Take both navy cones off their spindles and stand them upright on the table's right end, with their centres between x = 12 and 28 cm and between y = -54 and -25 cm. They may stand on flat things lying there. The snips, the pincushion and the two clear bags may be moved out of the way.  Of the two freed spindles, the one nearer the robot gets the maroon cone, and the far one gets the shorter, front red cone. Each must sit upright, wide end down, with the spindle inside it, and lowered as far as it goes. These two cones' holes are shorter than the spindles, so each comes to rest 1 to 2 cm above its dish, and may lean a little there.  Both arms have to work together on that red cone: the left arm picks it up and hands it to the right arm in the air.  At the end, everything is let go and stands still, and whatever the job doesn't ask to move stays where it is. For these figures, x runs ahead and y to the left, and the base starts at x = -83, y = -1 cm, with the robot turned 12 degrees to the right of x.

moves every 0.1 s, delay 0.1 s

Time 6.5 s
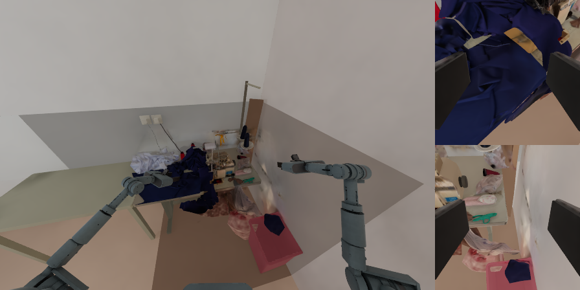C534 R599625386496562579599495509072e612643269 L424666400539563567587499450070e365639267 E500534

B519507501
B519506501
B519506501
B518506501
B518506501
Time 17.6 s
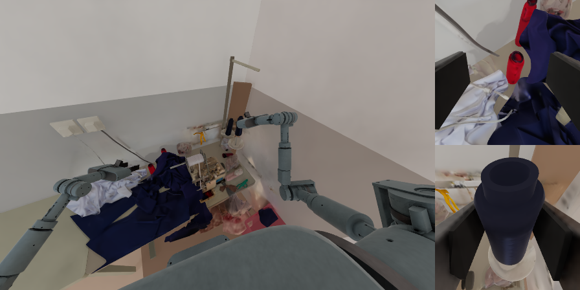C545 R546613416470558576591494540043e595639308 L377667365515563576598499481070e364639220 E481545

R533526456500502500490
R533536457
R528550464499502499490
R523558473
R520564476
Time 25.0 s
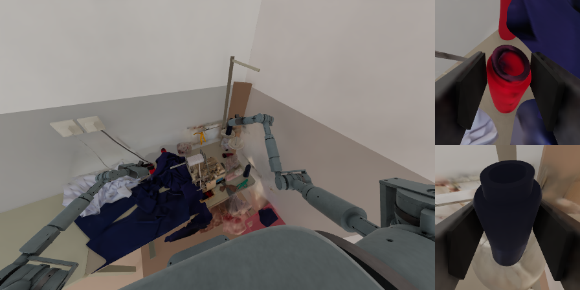C545 R533634452462561569591511540044e586627324 L387695387529564571593498463038e369631245 E481545

R503450508 L499457501
R503450508 L499454501
R503454506 L499452501
R506467494 L504451501
R509477484e498501499 L508450501502501501490
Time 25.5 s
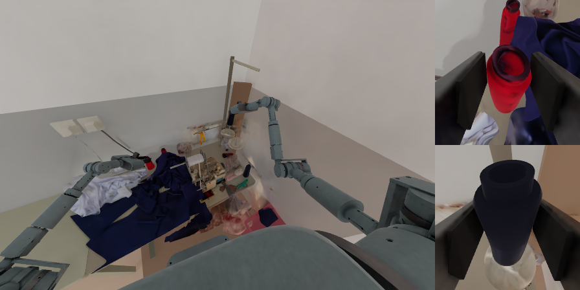C545 R535610454461560570591511540044e585620330 L388672387529565571593498463038e365629244 E481545

R513491468e503516487 L518450500503504501490
R516499455500499501490 L525451499503505501490
R519505447 L529451499503505501490
R521505444 L532452499504506501490
R520508448 L536454500504506501490
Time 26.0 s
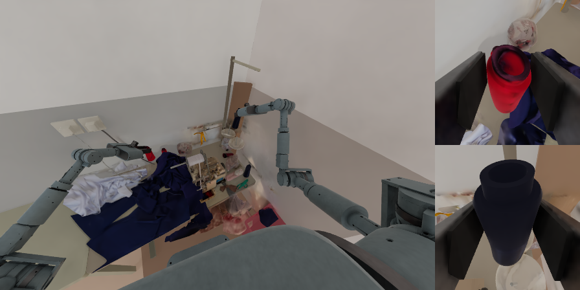C545 R544609430460560569590512541044e590629322 L400646386534561571590502456038e364625248 E481545

R519510453500499500490 L538456500504506501490
R516510463 L542458502504506501490
R513509472 L544462503504506501490
R510508479 L548467504504507501490
R508507483 L550471504503506501490
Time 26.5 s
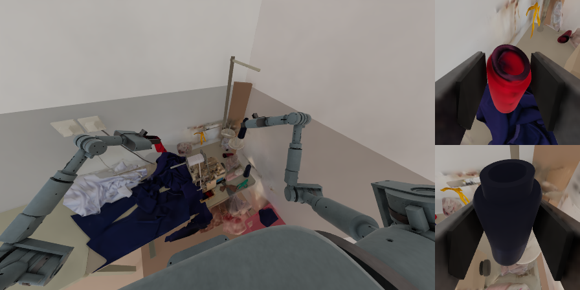C545 R551614412460560569590512542044e599639308 L422626387541557571584507446038e370621257 E481545

R509514477 L552474506503506501490
R511521469 L553477507504506501490
R510536465500499500490 L554478507504506501490
R508547464 L555479506503506501490
R506556465 L555479506503506501490
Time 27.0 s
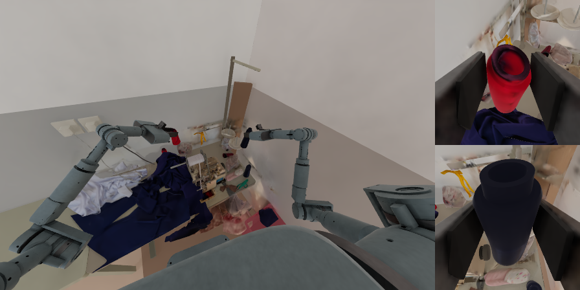C545 R557627397459559570590511542044e605647289 L450613390547554570577512438038e382617267 E481545

R503559468 L554480506504506501490
R501560469498499499490 L555483503504506501490
R500560470 L557487501503506501490
R496561475 L557493497503506501490
R491563477 L557497494503506501490e519491510
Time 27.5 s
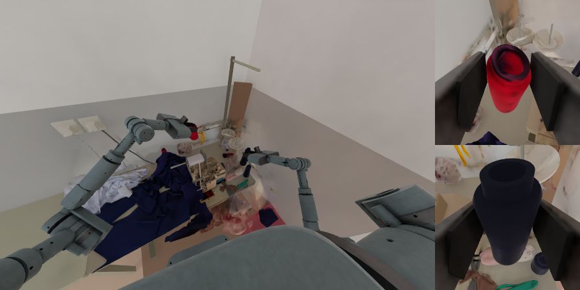C545 R557657383460559570590510543044e610653256 L479606391554550568570518431038e396613275 E481545

R487563482 L556504490503506501490e516494507
R485562486499499500490 L554507488503506501490
R488557490 L552509486502505500490
R492554493 L549511486502504501490
R496544496 L541510488502504501490
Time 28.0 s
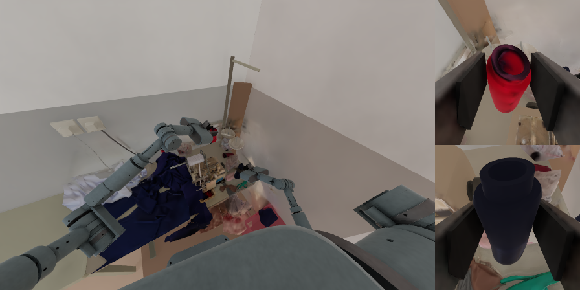C545 R551688377459560569589510544044e609652240 L507609386559548565563523426038e407612278 E481545

R498535498 L535507490502504500490e514500501
R500525499 L526506493e509498501
R500517499 L519504494501502501490
R500508500 L510502497
L503501499
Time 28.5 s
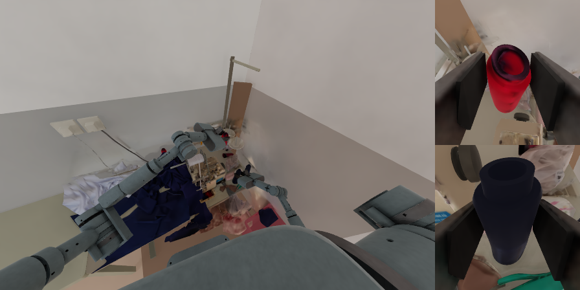C545 R550699377459559569589511544044e609652239 L519612382562547563559525423038e413612278 E481545

hold
hold
hold
R500500500500500500518
R500500500500500500518
R500501499500500500513
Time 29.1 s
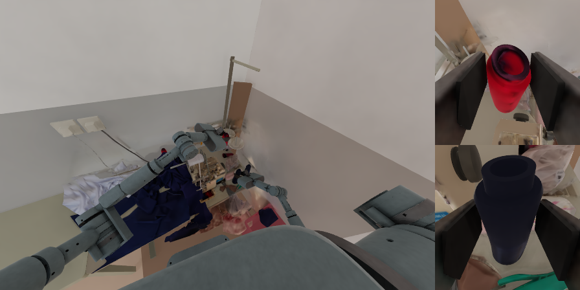C545 R550699377459560569589511544061e610651238 L519612382561547563559525423038e413612278 E481545

hold
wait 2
R505492492
R511484483
R512477480501499500500
R510473480
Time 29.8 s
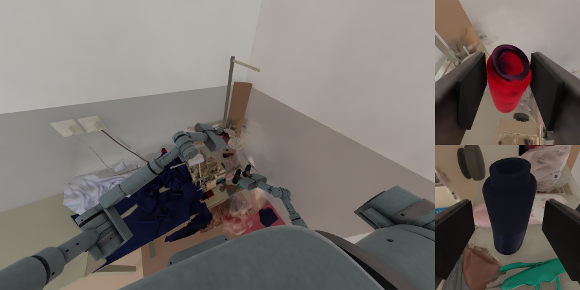C545 R553694371458560569589511545061e613650235 L519612382561547563559525424038e413612278 E481545

R502463491503497500500
R494455500505495500500
R489447505506493499500
R487442507507493499500
R486439508509492500500
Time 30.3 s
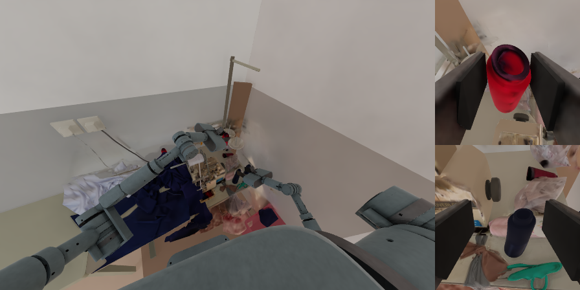C545 R550670370452555569584506554061e620649237 L519612382561547563559525424038e413612278 E481545

R484440507510490499500
R482441507512487498500
R480440506513486499500
R480444505514485499500
R480446504515484498500
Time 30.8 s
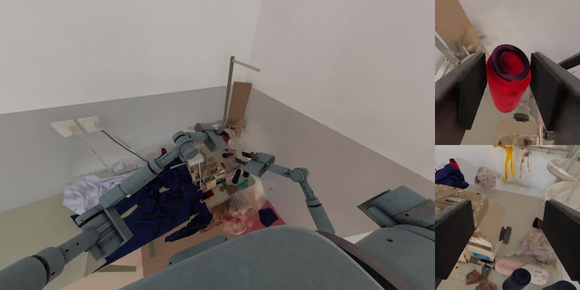C545 R540638372436540566569491572061e628648253 L519612382561547563559525424038e413612278 E481545

R483455503513486498500
R485461503511488499500
R488471502508491500504
R492478502506494500500
R496489501503497500500
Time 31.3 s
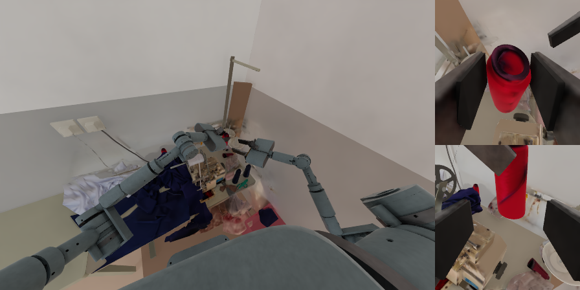C545 R532619373424530558553475581065e634645267 L519612382561547563559525424038e413612278 E481545

R499496501
hold
hold
R492504507501500499500
R485507514502501498500
R479507517502501498500
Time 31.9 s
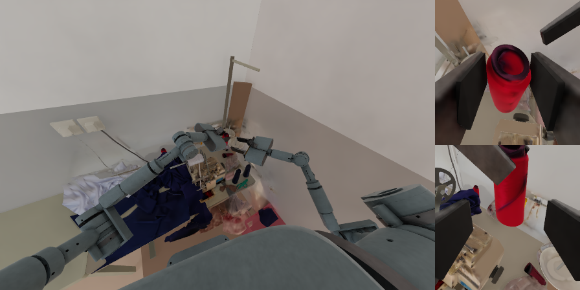C545 R529620376425530559552472581065e631646271 L519612382561547563559525423038e413612278 E481545

R476508519502500499500
R477507519
R478507517
R482505513
R485505510
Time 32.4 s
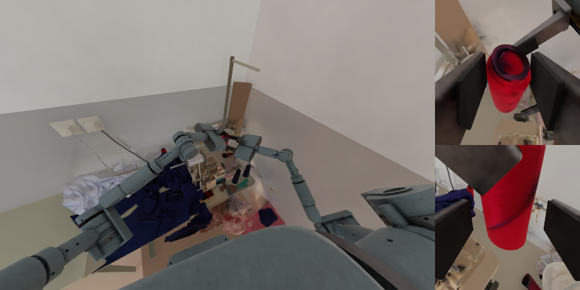C545 R518624385425530559552471580065e622648278 L519612382561547563559525424038e413612278 E481545

R492503506500500500460
R498500501500500500460
R500499500500500500460
R500500500500500500460
R500500500500500500460
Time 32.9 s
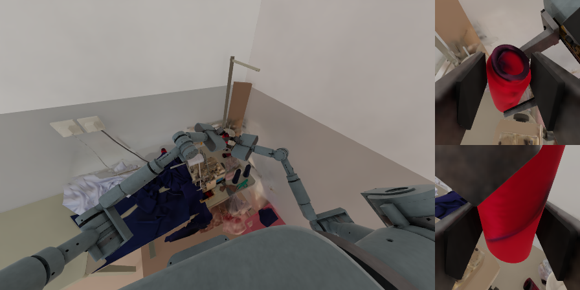C545 R516625387425530559552471580047e619649280 L519612382561547563559525424038e413612278 E481545

R500500500500500500460
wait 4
L500500500500500500518
L500500501500500500518
L500500500500500500513
hold
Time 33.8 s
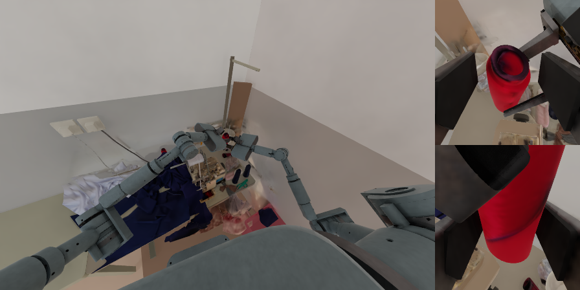C545 R517625387425530559552471580047e619649280 L519612382562547563559525424056e412612277 E481545

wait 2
L494495495
L489491489
L481488483500498498500
L475487480500497497500
R504497512498504501490 L467490479500493493512
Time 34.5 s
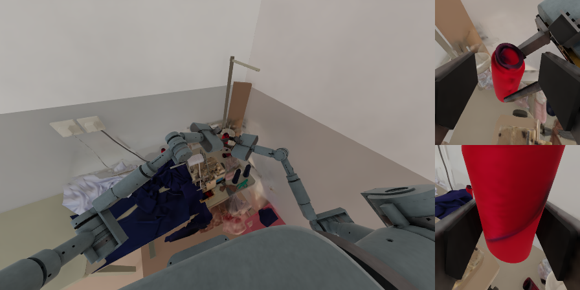C545 R517625387425530559552471580047e617648282 L513607375561546564561524425056e408617273 E481545

R508494523495507502490 L460492480501490489512
R513489536492511503490 L457497480501489488511
R516487546490514503490 L457497480500488488508
R516484553490515504490 L462497481500488489509e502535460
R516484556490515504490 L465498483500489490507e504530462
